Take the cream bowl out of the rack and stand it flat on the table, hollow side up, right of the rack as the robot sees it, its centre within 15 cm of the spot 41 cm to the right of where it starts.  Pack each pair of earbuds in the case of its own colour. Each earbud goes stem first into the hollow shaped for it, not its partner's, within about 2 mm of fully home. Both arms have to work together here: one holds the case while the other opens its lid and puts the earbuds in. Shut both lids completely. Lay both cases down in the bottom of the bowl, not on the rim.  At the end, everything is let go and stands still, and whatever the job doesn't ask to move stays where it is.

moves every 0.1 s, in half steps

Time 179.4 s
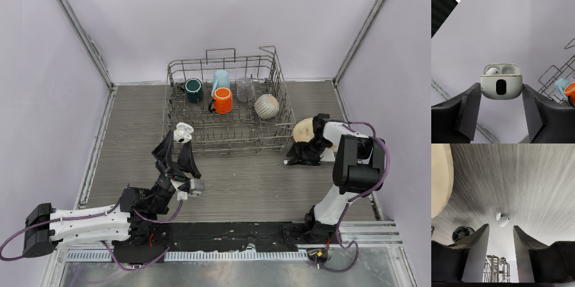C559 R569731364477597501492499400036 L472641338548447570566574510054

R490534497
R493528505
R495520512506498499500
R495512512508498499500
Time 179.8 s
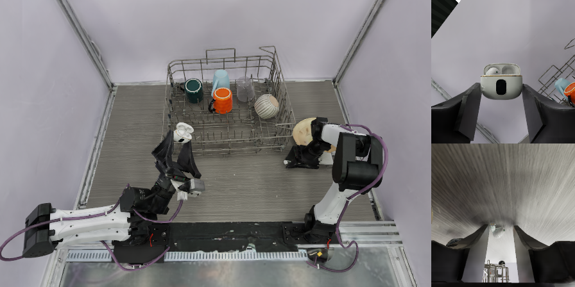C559 R569735363477597499492497400036 L472641338548448570566574510054

R495506510506498499500
R495506508506496499500
R495506508506496499500
R495506508506496499495
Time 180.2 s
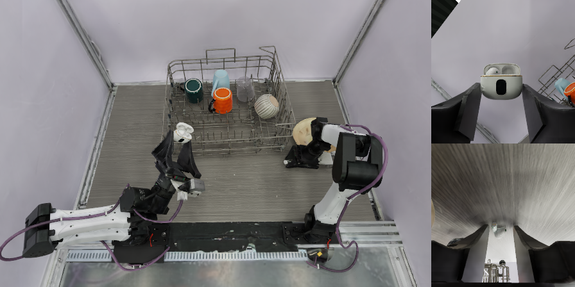C559 R569735363476597500492499400035 L472641338548448570566574510054

R497504506504496498495
R498504504
R498504500
R498504498
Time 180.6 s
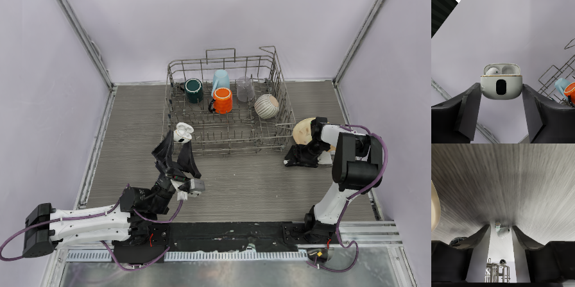C559 R568735364476597502492500400031 L472641338548448570566574510054

R500504498
R500504496498498498491
R500504496498498498491
R500504496500498498493
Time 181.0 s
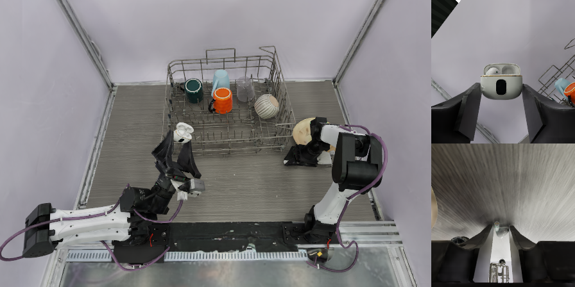C559 R568735364476597502493500400023 L472641338548448570566574510054

R502504498
R502502498
R502502498
R502502498500500498491
R502504498500500498491
R504504498500500498493
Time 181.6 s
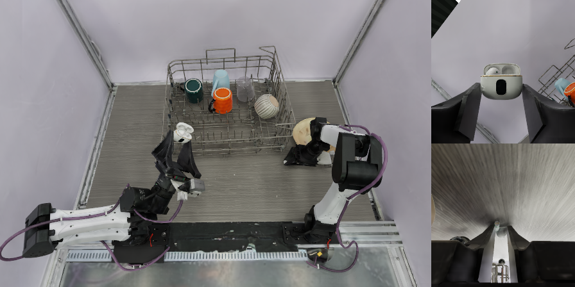C559 R568735364476597502493500400018 L472641338548448570566574510054

R504504500
R504502500
R504502498
R504502498500500496506
R504502500
R506494501
R506486501
R506480501
R506476501
R506476501
R506476501
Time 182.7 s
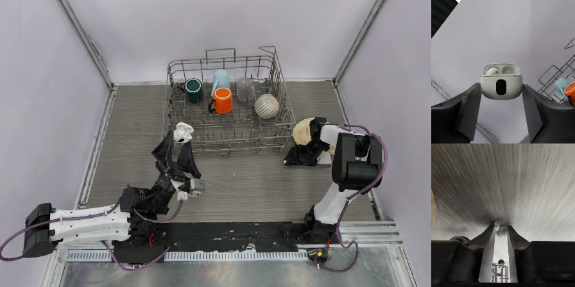C559 R568735364476597502494500400018 L472641338548448570566574510054

R506476501
R506476501
R506476503
R503478506
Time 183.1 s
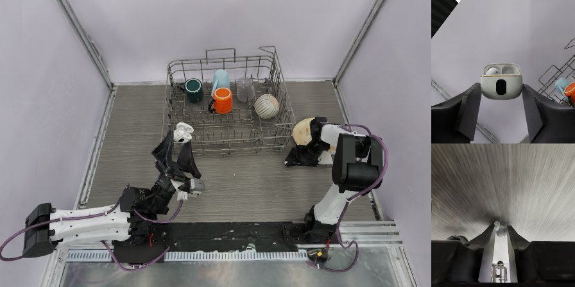C559 R568734363478598500494499400018 L472641338548448570566574510054

R501484510
R501492506
hold
hold
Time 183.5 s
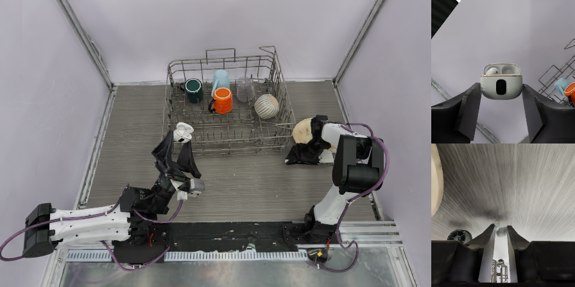C559 R568732363478598501494500400018 L472641338548447570566574510054

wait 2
R502480482500490502500
R504458462500480500500
R504454424500462500500
R505458394500448500500
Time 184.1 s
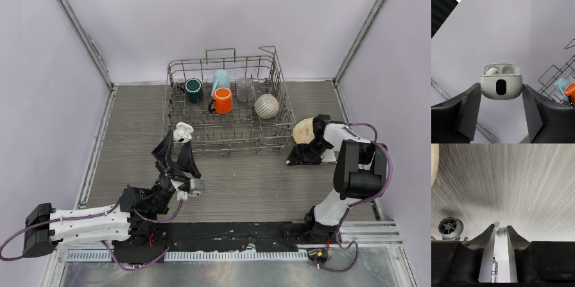C559 R568728360478598501501501400018 L472641338548447570566574510054

R505492372496440500500
R503526354490436501500
R501552371486446501500
R502562402490456501500
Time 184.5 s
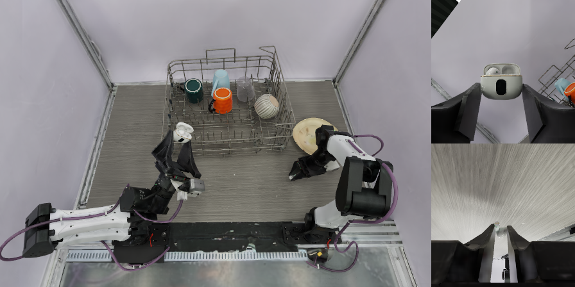C559 R568727342478597495530502405018 L472641338548447570566574510054

R502556440494472499500
R503552468500482500500
R505538488502490498500
R505532494
